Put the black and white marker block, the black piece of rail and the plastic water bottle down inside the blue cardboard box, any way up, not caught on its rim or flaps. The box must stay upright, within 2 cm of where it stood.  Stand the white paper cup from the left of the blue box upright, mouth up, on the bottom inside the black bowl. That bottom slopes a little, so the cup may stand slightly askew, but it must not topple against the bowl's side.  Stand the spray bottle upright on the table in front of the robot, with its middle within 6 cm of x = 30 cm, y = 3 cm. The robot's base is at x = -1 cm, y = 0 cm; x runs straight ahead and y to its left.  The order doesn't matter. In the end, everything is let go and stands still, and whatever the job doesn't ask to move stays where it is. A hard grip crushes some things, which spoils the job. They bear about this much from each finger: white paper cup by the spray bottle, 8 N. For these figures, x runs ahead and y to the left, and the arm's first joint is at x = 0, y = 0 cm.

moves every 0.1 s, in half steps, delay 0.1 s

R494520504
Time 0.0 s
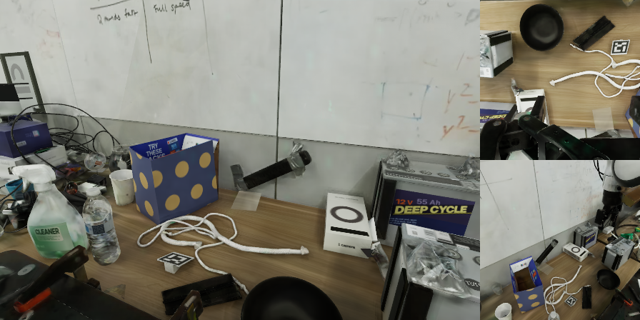C521 R490480347513599498412512545083e419415245

R488540508
R475580517503498499500
R463612527
R452640533506500496500
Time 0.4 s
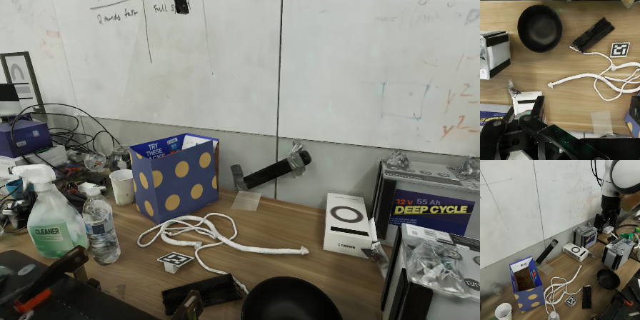C521 R488486348513599498411512544083e419415245

R445656534508500497500
R443664534508500497500
R443666534507502499500
R443666534507502499500
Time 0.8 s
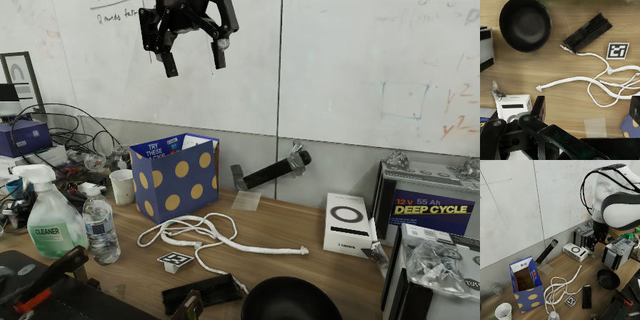C521 R481509353515599500410513542083e420413248

R444664536507502499500
R443664538507502499500
R445666539506500501500
R448668538
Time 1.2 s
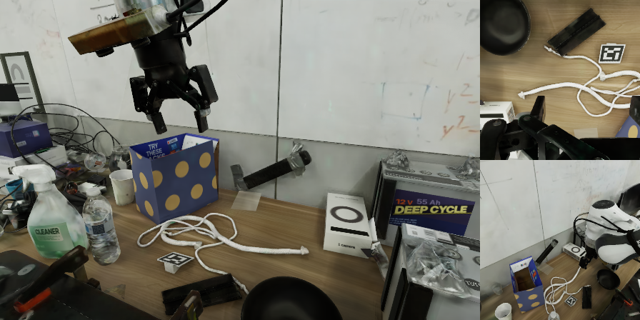C521 R472533357516599504410513542083e425410259

R450670537504500500500
R451672539504500500500
R449676540504500502500
R444674545505502504500e663564708
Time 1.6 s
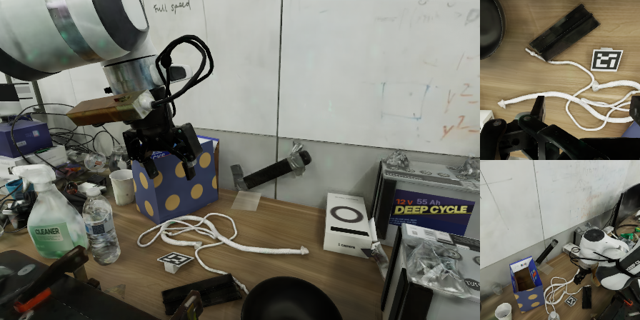C521 R465557360519598506410515540083e434409281

R445674554506502505500e663590708
R448668558508502506500e644602697
R451666555508504506500e622612687
R462646546506504507500e595606659
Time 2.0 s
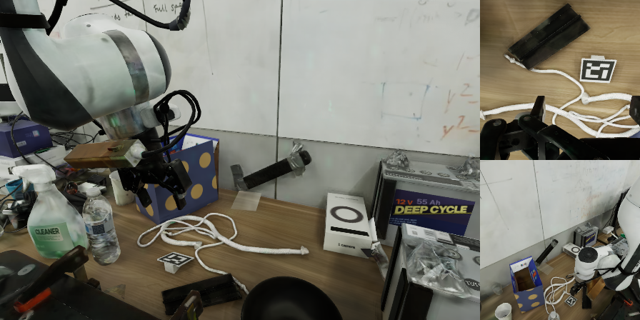C521 R459573364520598507409515539083e449414301

R468624541504504506500e569594630
R483584534
R496546529
R507518523
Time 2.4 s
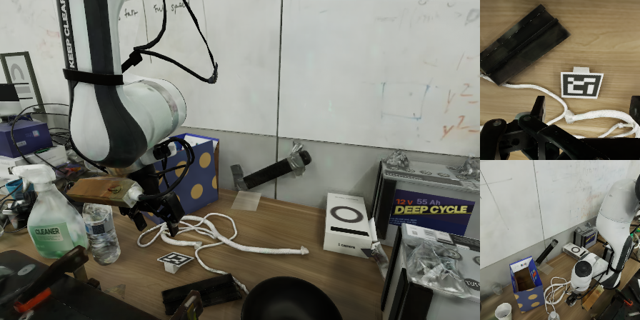C521 R453590366515598508409511540083e459425318

R512502517504502495500
R514498513504502495500
R511498509
R506498505
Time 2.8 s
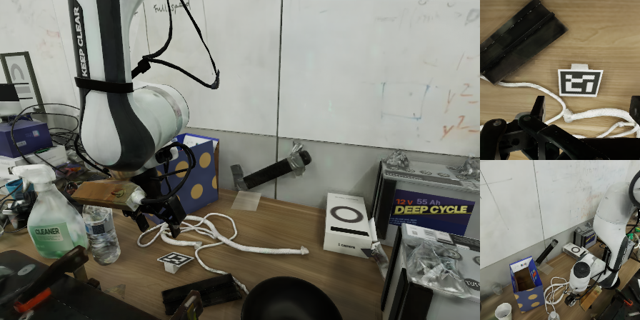C521 R453591369516598509409511540083e460427320

hold
hold
hold
hold
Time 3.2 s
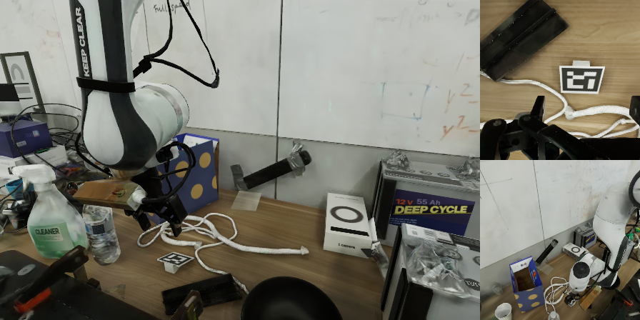C521 R454591369517598510409512541083e460428321

hold
R500518500
R500536500
R501562503
R499584506
R499590508
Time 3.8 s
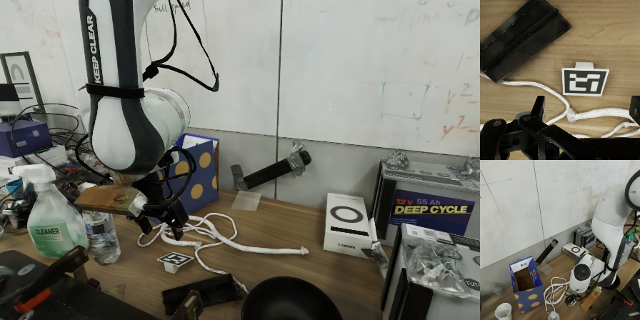C521 R455594369518598510409513541083e461430323

R496588509
R496580509498500504500
R498570510
R500560511
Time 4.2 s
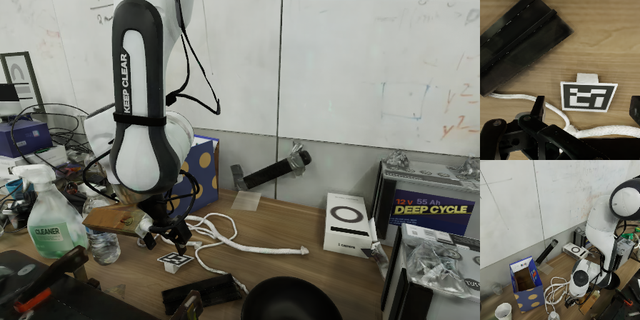C521 R456605369518598510409513540083e465439330

R500554509
R499538506
R497526503
R496514500
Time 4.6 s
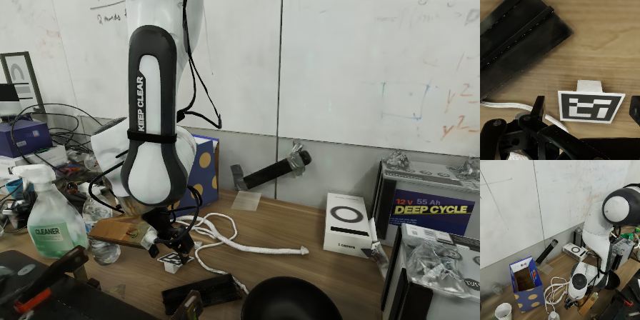C521 R456612370518598510409513540083e468445333

R496508500
R496504498
R496504498
R496504498
R496504498
R496502498499500502460
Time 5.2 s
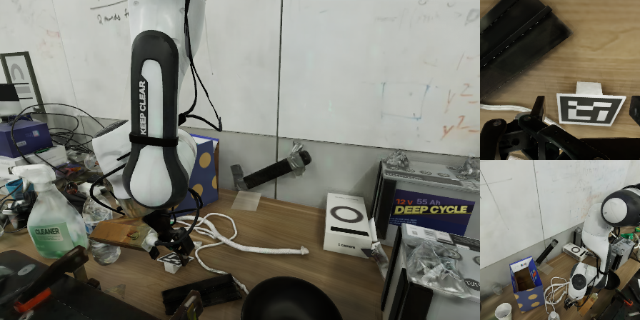C521 R456613371518598510409513540083e468446334

R496500500499500502460
R495500502499500502460
R497498503499498502460
R497498501499498502460
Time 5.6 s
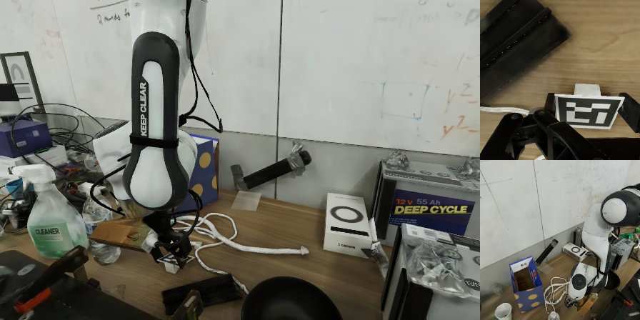C521 R456613371518598510409512540060e469446334

R497500497499500502460
R501504487497500501460
R502506481496500500461
R505508480496500500470
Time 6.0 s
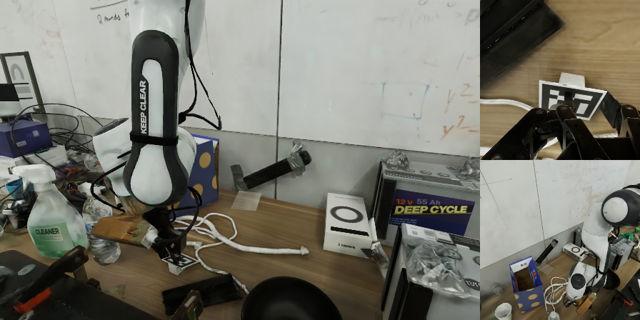C521 R455612373517598512409511540026e468446334

R504510477496500500478
R506510476496500500487
R506512476
R505510480
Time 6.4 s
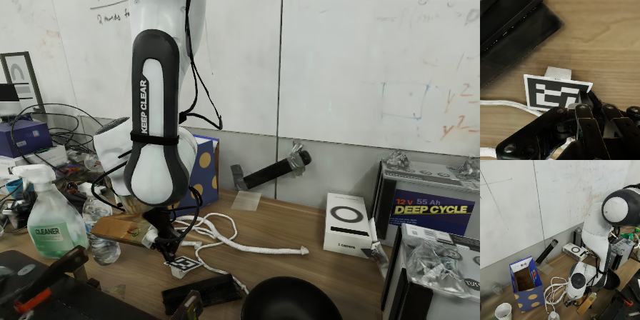C521 R455612373516598511409511541000e469446334

R504510482
R503510484
R503510484
R503510484
R504492482496500498540
R506474483496500498540
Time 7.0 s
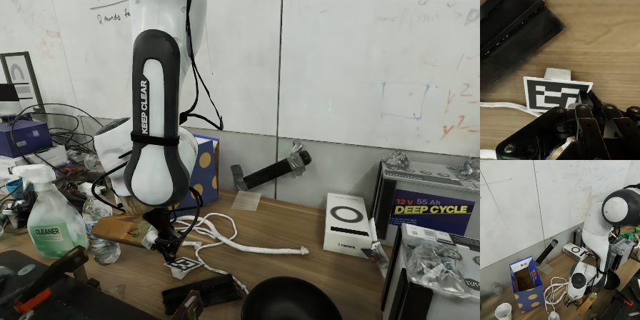C521 R455612372516598511409511541001e469446333

R518468464499506506540
R531460450505512513540
R538460449508514517540
R538462454510518516540
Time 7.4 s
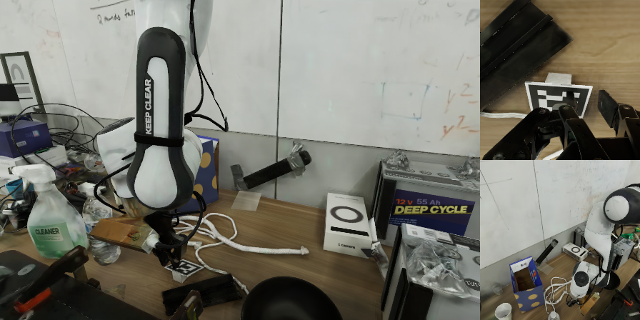C521 R457611367513599510410507543031e472445331

R524466476510512511540
R506468496508508506540
R493470510508504501533
R488472517507502499525
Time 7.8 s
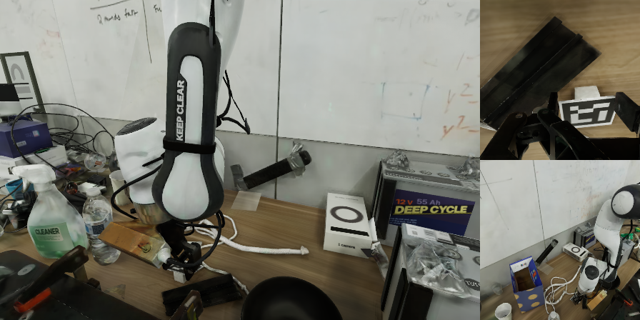C521 R462610361507599511413501549063e479445325

R490472517505500498517
R495474515505500498509
R501476513
R500480509
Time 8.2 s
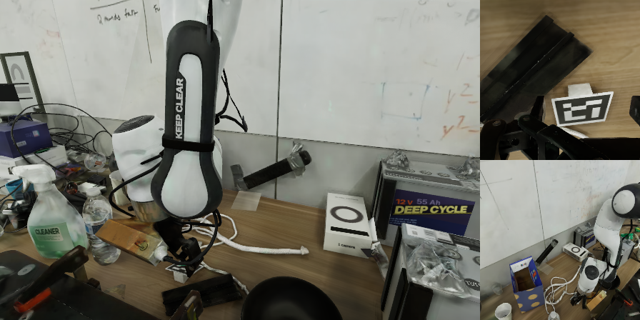C521 R461609362506599512413499549084e479444325

R500486504
R500494500
hold
R502504496
